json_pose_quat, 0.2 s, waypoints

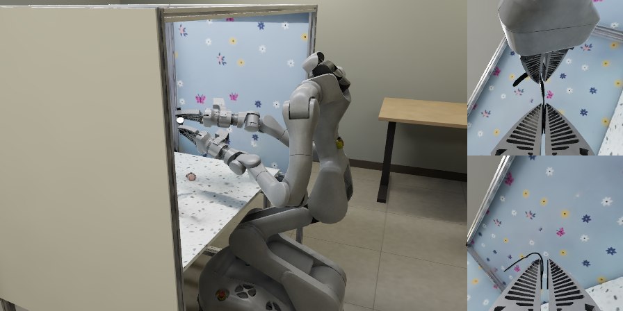R 611 -26 336, 93 36 10, 33 -68 -65, 10. L 568 34 288, 94 -22 27, 15 -44 -88, 3. Camera -299 1606 812, 34 -87 -34, -93 -37 0
{"right": {"position": [0.611, -0.026, 0.336], "rotation": [0.383, -0.662, 0.117, -0.634], "gripper": 0.010}, "left": {"position": [0.568, 0.034, 0.288], "rotation": [0.359, -0.462, 0.388, -0.712], "gripper": 0.003}}

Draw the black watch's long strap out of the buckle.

{"right": {"position": [0.612, -0.034, 0.340], "rotation": [0.424, -0.677, 0.158, -0.580]}, "left": {"position": [0.569, 0.034, 0.286], "rotation": [0.360, -0.444, 0.381, -0.727], "gripper": 0.000}}
